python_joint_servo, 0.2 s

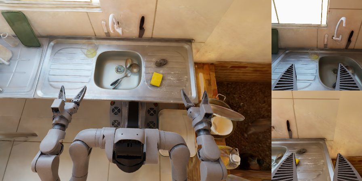R joints -143 -8 140 -166 140 -62 -2, 270 -345 612, 94 -3 -34, -3 -100 -1, 119. L joints 142 7 -140 -168 -140 61 0, 270 337 611, 94 1 -34, 2 -100 2, 119. Camera -16 -23 1402, 34 1 -94, 4 -100 0
right.servo_j([-2.497, -0.139, 2.448, -2.902, 2.443, -1.079, -0.031])
right.gripper.move(0.119)
left.servo_j([2.477, 0.120, -2.441, -2.925, -2.442, 1.072, 0.007])
left.gripper.move(0.119)

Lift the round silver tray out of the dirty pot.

right.servo_j([-2.515, -0.164, 2.423, -2.897, 2.406, -1.075, -0.039])
right.gripper.move(0.079)
